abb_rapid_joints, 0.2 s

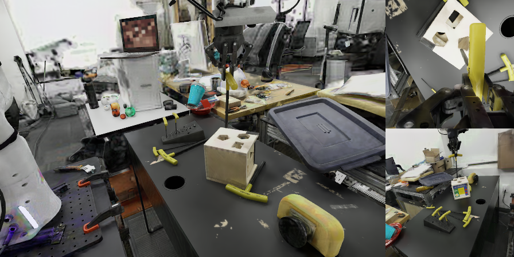R joints -5 8 -10 -104 10 112 -87, 592 -123 350, 4 13 -99, -92 38 1, 19. Camera 196 -633 490, 42 80 -43, 86 -50 -9
MoveAbsJ [-5.3,8.1,-9.9,-103.8,9.8,112.5,-87.4], vmax, fine, tool0;
g_MoveTo 19.4;

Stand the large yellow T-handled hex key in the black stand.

MoveAbsJ [0.0,5.8,-7.5,-105.5,5.8,113.6,-62.8], vmax, fine, tool0;
g_MoveTo 0.0;
